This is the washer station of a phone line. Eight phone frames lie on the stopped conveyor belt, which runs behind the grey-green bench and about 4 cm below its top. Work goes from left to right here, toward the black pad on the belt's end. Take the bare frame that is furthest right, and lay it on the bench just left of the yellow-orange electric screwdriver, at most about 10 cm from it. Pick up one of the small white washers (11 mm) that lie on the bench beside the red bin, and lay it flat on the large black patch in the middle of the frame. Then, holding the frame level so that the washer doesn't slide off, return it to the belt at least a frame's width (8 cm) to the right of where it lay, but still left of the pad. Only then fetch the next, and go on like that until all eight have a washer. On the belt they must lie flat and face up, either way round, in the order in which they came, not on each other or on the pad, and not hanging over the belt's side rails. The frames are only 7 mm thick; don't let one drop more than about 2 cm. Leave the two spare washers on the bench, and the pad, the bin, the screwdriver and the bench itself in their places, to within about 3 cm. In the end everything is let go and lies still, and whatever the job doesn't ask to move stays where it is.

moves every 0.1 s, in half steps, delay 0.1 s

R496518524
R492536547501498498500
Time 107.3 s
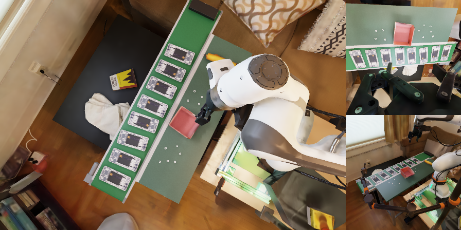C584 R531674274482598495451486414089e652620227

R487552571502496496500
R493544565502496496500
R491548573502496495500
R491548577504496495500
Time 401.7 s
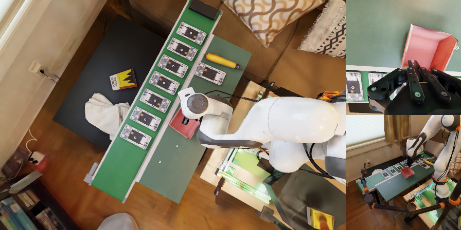C584 R526754278500600500458500409010e605607250

R547498570
R551500580
R542500563
R543502566
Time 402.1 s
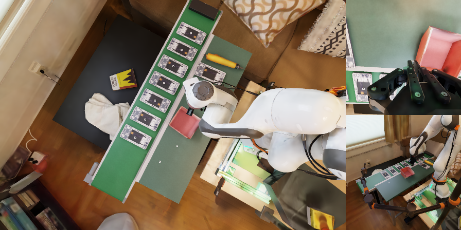C584 R531754289501600500458500409010e606607252

R542506567
R548510579
R539510564
R539514568
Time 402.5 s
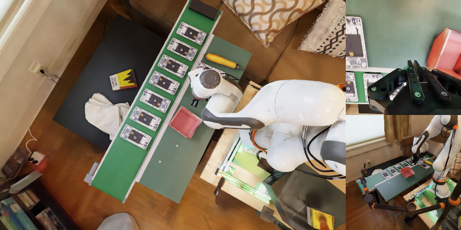C584 R535754297500600500458500409010e606607254

R538516572500496500491
R541516584
R529514571
R530516575
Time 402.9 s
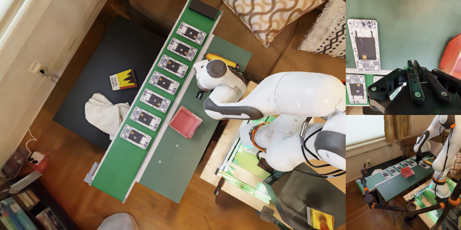C584 R542756308500600500458500409010e605608257

R529520577
R534524586
R526520569
R528526570
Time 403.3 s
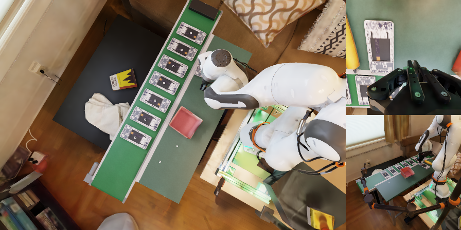C584 R547759319501600500458500409010e601609261

R527530572
R531536582
R526530569
R521544560
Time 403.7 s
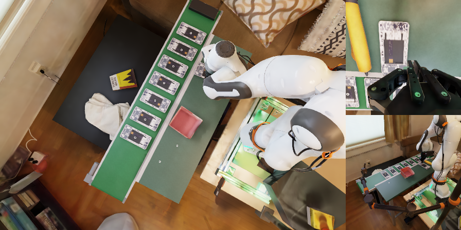C584 R552762328501600500458500409010e596611265

R516552547
R510558540
R508558535
R503546528
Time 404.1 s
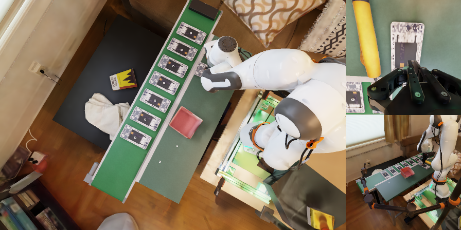C584 R555769335501600500458500409010e589614271

R500536520
R496528514
R496522505
R497518501
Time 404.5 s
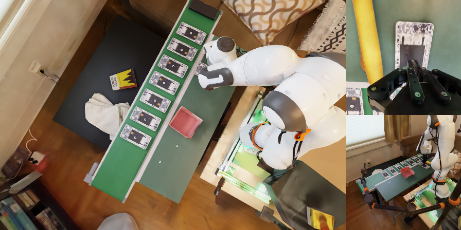C584 R556775337502600500458500409010e584617275

R497510501
R497504501
R497500503
R497500503
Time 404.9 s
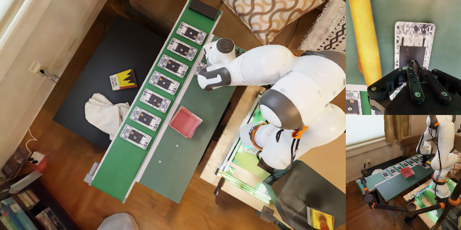C584 R556776336502600499459500409010e583618277

R497498503500498504540
R497498503500498504540
R497498503500500504540
R497498503501500503540
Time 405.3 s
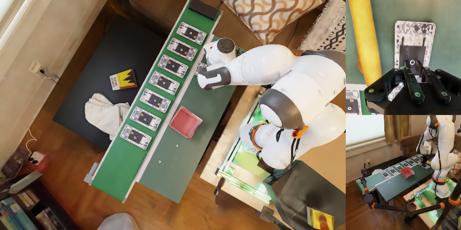C584 R556776337501600500459500409026e583618277

R497500501501500503540
R498500499500500500540
R499504497500500500538
R501504498500500500528
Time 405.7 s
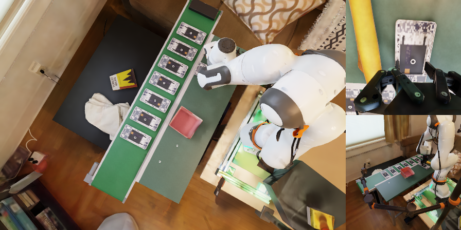C584 R556776337500600500459500409066e583618277

R501508498500500500518
R503512499500500500509
R504516500
R507520499
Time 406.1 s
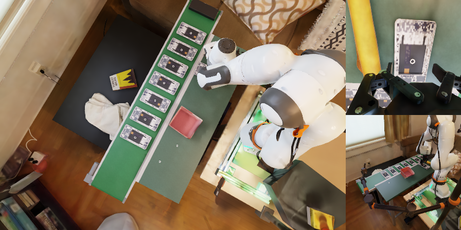C584 R555777337499600500459500409089e583619278

R507516499
R504512500
R503508499
R502504501
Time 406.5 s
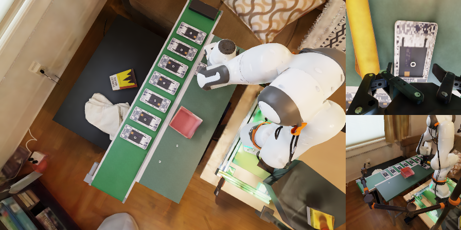C584 R556779336499600500459499409089e582619279

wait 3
R504508502
R506512501
R504514500
R503516499
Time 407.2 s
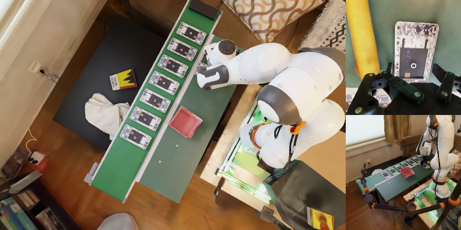C584 R557780336500600500459500409089e582620280

R501512498
R498508499
R497504501
hold
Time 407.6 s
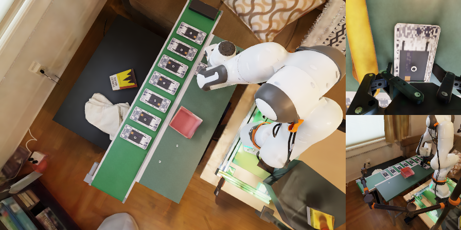C584 R557781336500600500459500409089e581621281

hold
hold
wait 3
R500498500500500500460
R500498500500500500460
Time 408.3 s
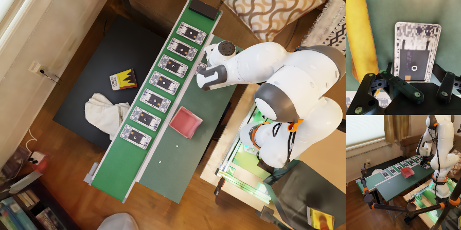C584 R557781336500600500459500409089e581621281

R500498500500500500460
R501500494499500497460
R500484496498500499460
R500470496498500499460
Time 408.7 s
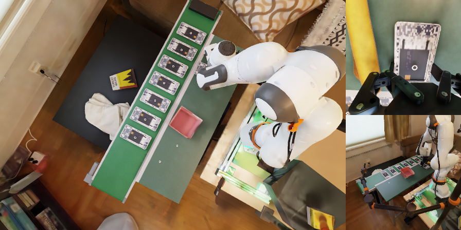C584 R557781337499600500459500409080e581621281

R500450496
R500432496
R476406471
R453386444
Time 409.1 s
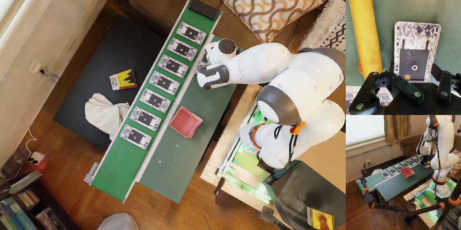C584 R557779338500600500460500408080e582620279

R438398419
R436414405
R441436403
R466456425
